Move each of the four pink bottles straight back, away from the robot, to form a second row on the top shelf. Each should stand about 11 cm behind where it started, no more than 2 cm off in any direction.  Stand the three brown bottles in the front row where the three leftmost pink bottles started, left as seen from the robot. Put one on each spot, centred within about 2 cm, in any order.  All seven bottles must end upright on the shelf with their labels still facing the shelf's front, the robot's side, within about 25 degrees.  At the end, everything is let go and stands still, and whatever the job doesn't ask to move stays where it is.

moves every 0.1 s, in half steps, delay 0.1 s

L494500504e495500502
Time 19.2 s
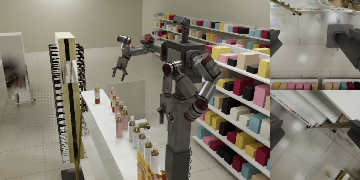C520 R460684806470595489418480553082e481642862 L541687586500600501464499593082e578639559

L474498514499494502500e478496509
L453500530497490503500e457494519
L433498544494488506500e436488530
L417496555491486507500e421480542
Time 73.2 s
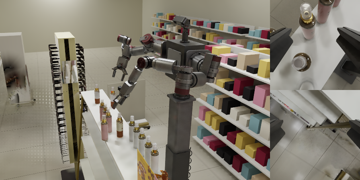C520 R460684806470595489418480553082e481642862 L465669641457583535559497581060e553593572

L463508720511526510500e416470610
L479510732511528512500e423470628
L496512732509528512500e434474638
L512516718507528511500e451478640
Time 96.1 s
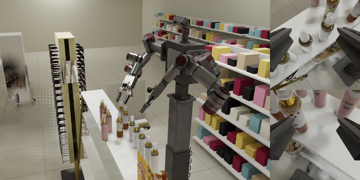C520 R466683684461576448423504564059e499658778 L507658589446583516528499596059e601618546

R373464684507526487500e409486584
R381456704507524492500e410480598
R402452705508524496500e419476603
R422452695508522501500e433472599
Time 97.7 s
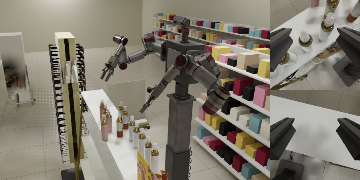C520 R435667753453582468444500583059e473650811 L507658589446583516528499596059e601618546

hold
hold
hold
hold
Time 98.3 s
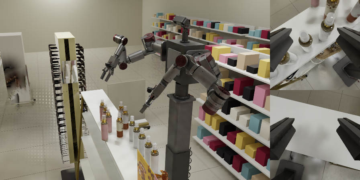C520 R435667753453582468444500583059e473650811 L507658589446583516528499596059e601618546

done
